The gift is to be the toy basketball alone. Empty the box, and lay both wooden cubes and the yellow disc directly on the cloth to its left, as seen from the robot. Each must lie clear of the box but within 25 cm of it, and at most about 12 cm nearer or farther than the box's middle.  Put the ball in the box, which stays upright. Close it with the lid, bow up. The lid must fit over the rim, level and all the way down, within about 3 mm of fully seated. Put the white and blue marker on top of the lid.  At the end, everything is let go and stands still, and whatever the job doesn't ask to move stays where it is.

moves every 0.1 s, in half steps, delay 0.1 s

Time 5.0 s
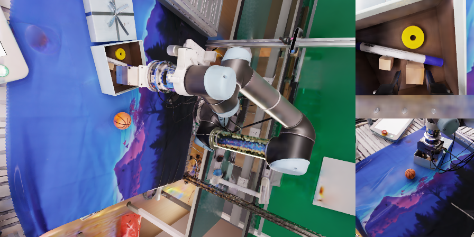C645 R602641231500600499401500511043

R498502499500500500479
R498502499500500500479
R500500500500500500486
R500498500500500500493
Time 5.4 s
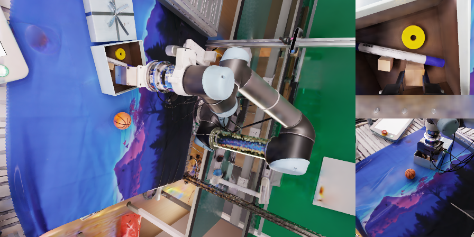C645 R602641231500600499401500511029

R500498500500500500493
R500498500500500500493
R500474500
R500450500
R500410500
R499378502
R489358490
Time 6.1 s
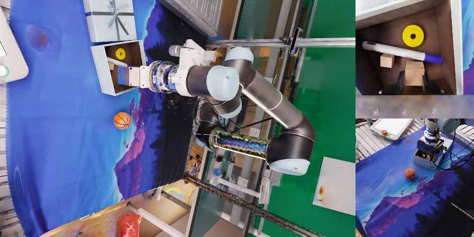C645 R602635231501600499401501511029

R482348480
R468348463
R456352449
R453368446
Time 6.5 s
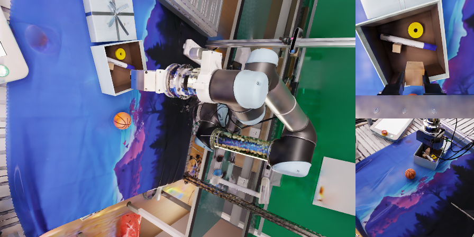C645 R599618228501600499401501511029

R455382448
R467416461
R479444474
R488470487
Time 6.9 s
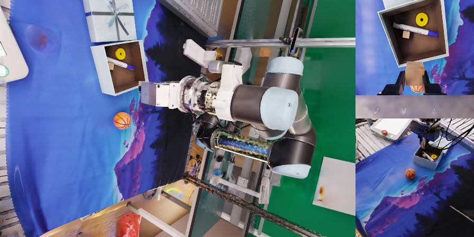C645 R594605223500600499401500511029

R494484493
R497492497
R498496499
hold
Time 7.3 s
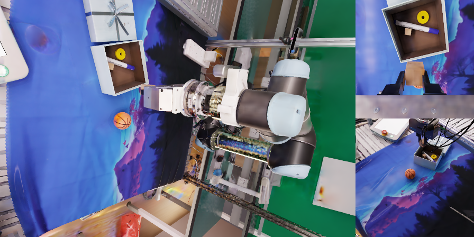C645 R594603222500600499401500511029

hold
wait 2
R477534483500498500490
R432610437500494500490
R392684386500490500490
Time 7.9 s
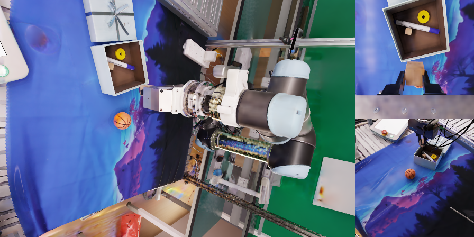C645 R592605221500600500401500510029

R404670393500490500490
R414666390500492500490
R446614421500494500490
R468574448500496500504
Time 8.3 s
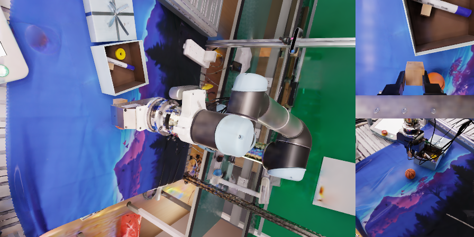C645 R581623209500600500400500507029

R484542471
R492522486500498500490
R498510492
R499506496
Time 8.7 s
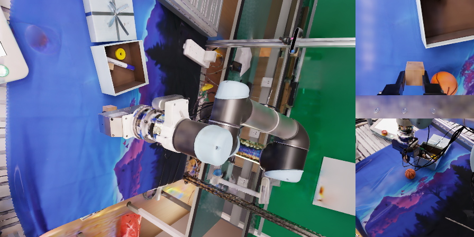C645 R578630204500600500400500505029

hold
hold
hold
hold
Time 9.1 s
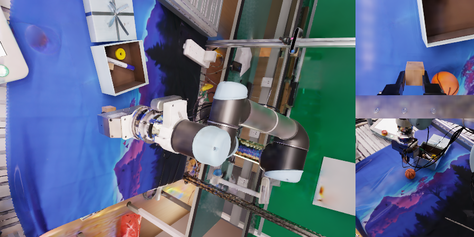C645 R578631204500600500400500505029

hold
R501510502
R501522502
R501534502
R501538502500500500504
R501542502500500500490
R501544502500500500493
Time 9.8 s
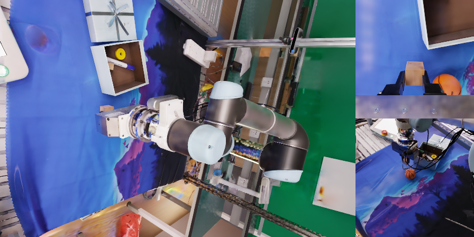C645 R578635204500600500400500505029

R501548502500500500493
R501544502500500500493
R501534502
R501522502
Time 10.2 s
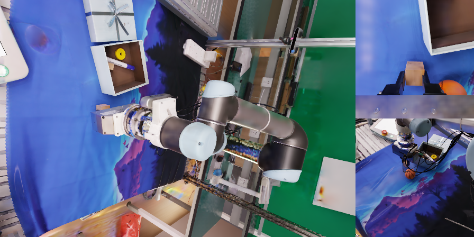C645 R578640204500600500400500505029

R501512502500502500514
R501506502500502500514
R501502502500502500512
hold
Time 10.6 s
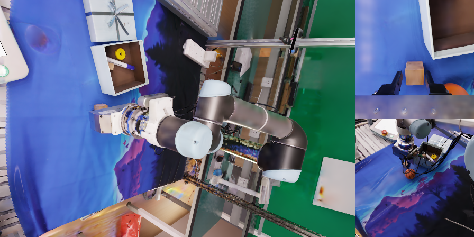C645 R578642204500600500400500506042

hold
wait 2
R500478500
R500456500
R500422500
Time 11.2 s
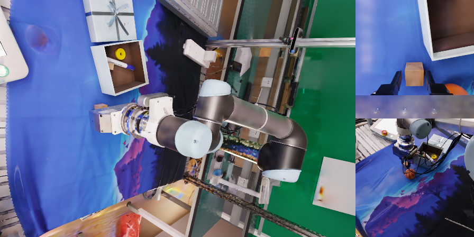C645 R578641204501600499400501506042

R499390502
R504386509
R509390518
R508418516
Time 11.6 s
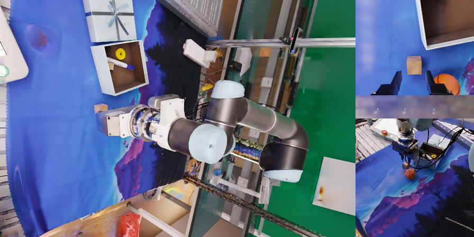C645 R579630205501600499400501506042

R508444514
R504466509
R503482503
R501488502
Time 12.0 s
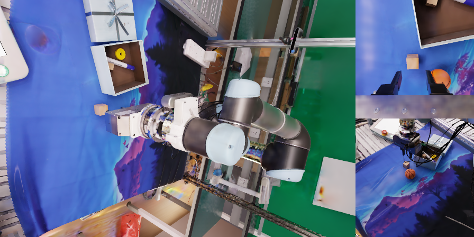C645 R579624206501600499400501506042

R500492500
R500494500
R500496500
hold
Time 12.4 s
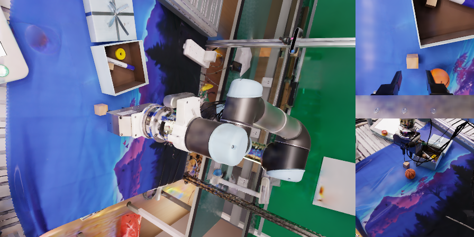C645 R580623206500600499400500506042

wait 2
R509502527500498500500
R540502591500496500500
R583502669500494500500
R626502730500492500500
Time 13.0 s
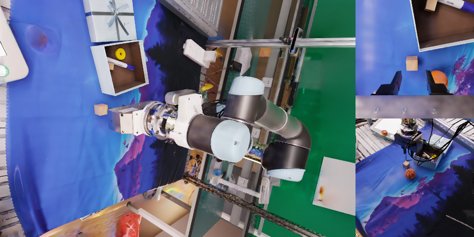C645 R581622210500600500400500505042

R613502696500492500500
R628504698502492499500
R612504659502494499500
R583504613
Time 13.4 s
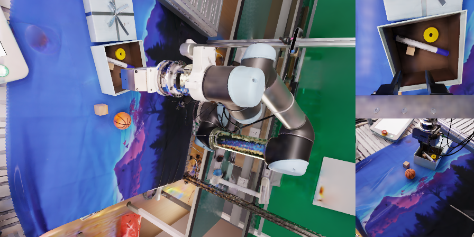C645 R596622238500600500400500502042

R556502572
R530502538
R515502519
R508502508
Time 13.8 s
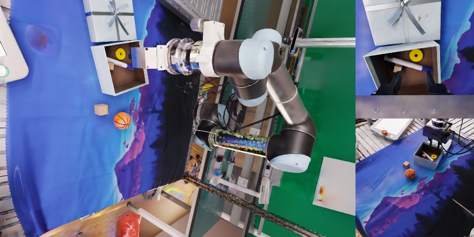C645 R603622246500600500400500501042

R505502503
hold
hold
hold
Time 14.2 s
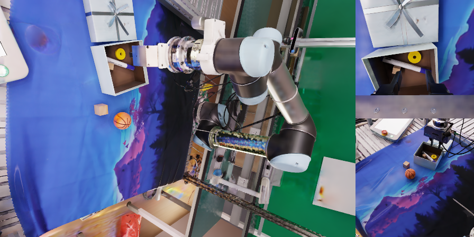C645 R603623247500600500400500501042

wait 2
R498512499
R498524499
R498536501
R498542499
R498548501
R499550498
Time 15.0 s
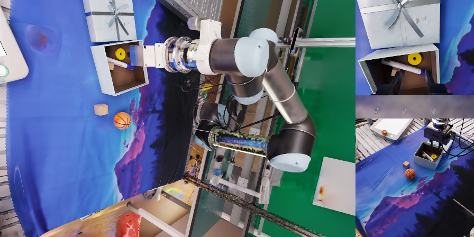C645 R603626247500600501400500501042

R499552498
R499552498
R499554498
R500554500
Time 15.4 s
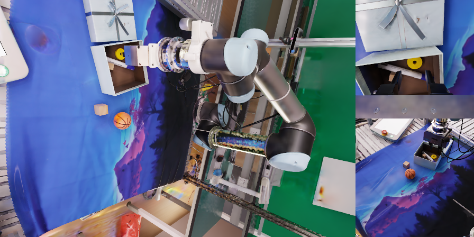C645 R603632247500600501400500501042

R500542500
R500542500
R500544500
R499548498
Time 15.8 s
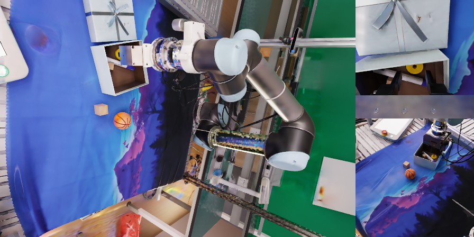C645 R603637247500600501400500501042

R499546498
R499536498
R499526498
R499516498
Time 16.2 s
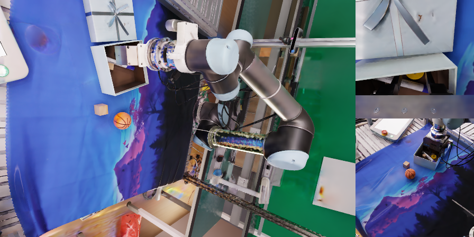C645 R603641247500600501400500501042

R500510500
R500506500498500501485
R500504500498500501485
R500504500498500501490
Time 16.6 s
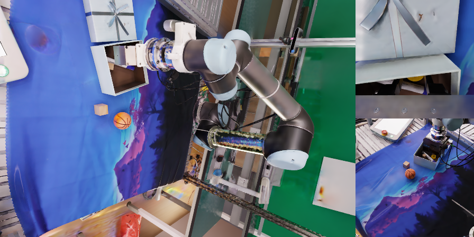C645 R603643247500600501400500501037

R500504500498500501493
R500504500499500498493
R500502500499500498493
R500470500
R500438500
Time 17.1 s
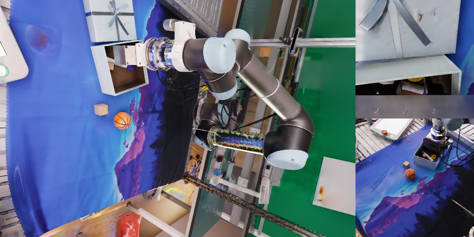C645 R603643247500600500400500501035

R499392498
R497350497
R485332475
R475324453
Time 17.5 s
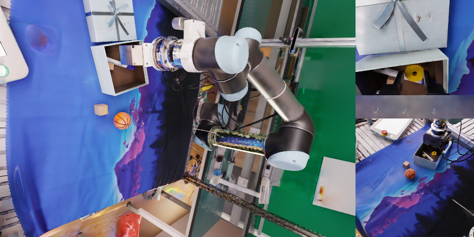C645 R603633247501600499400501501035

R478364454
R474378447
R473390445
R478418456
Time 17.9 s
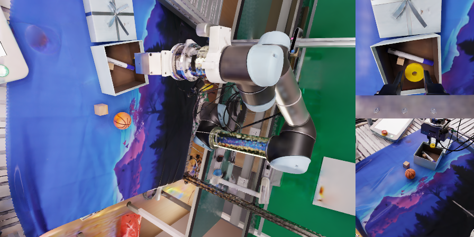C645 R600614241501600499400501501035

R484442469
R491464482
R496478491
R497486495
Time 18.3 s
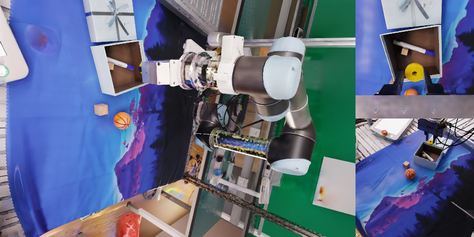C645 R598608237501600500400501501035

R498490499
R500496500
hold
hold
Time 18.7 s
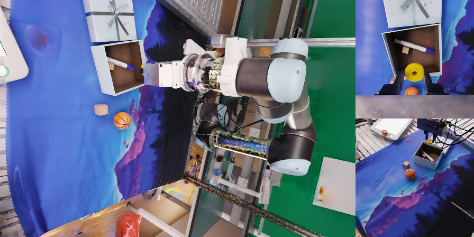C645 R598607237500600500400500501035

hold
R501504502
R501504502
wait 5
R481516476500488500490
R434552414500462500490
R381600326500428500490
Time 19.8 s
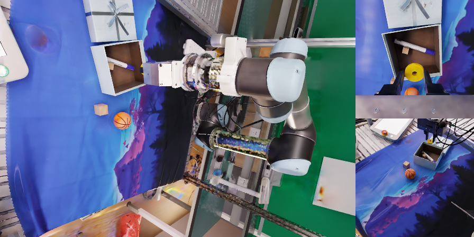C645 R597607236500600500400500499035

R389592337500434500490
R371622273500412500490
R407594324500434500490
R407606293500424500490
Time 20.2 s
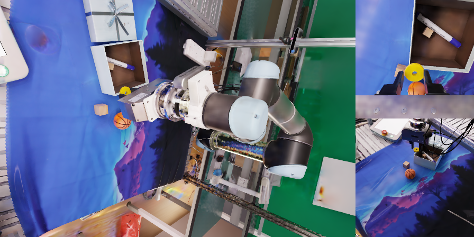C645 R582620214500600500405500467035

R426594312500434500490
R448572354500450500490
R468548401500466500490
R483526444500482500490
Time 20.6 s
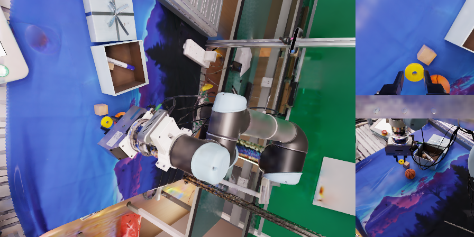C645 R574630195500600500415500447035

R492512471500490500490
R496506485
R498502492
R499500496
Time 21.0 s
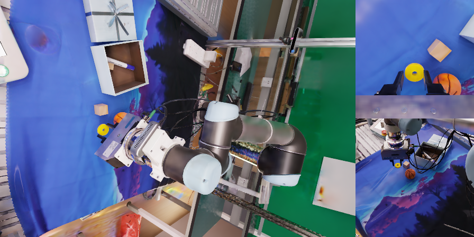C645 R573632190501600500419500442035

hold
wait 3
R501510502
R501522502
R501534502
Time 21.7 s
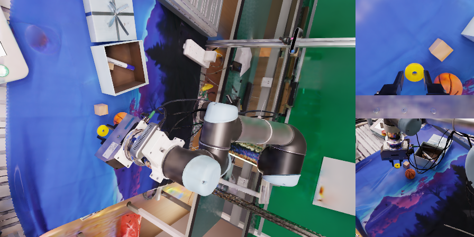C645 R573633190500600500419500441035

R501540502
R501544502
R501546502
R501548502
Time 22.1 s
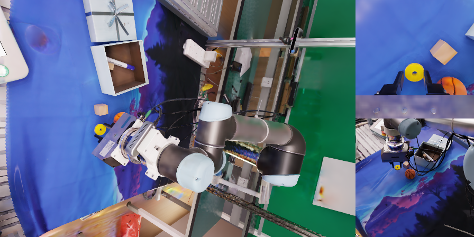C645 R573637190500600500419500441035

R501546502
R501536502
R501524502
R501514502500502500516
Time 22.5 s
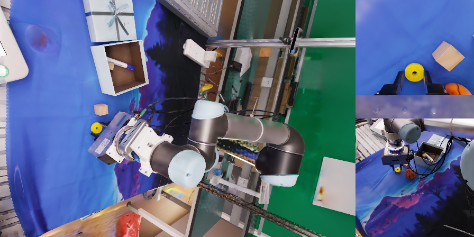C645 R573642190500600500419500441035

R501508502500502500516
R500504500500502500513
hold
hold
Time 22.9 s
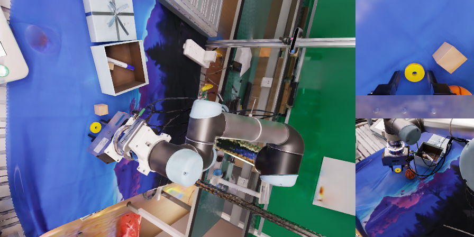C645 R573643190500600500419500442049

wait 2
R500476500
R500452500
R501414502
R499380502
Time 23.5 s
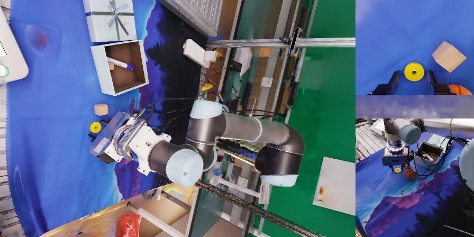C645 R573642190501600500418501442049

R503376512
R509380520
R509412518501498502478
R508440514501498502478
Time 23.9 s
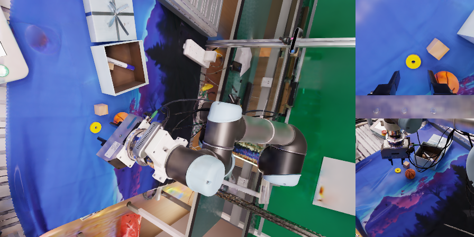C645 R574627191501600500418501442043

R504464509501498502485
R502480506
R501486502
R498492501
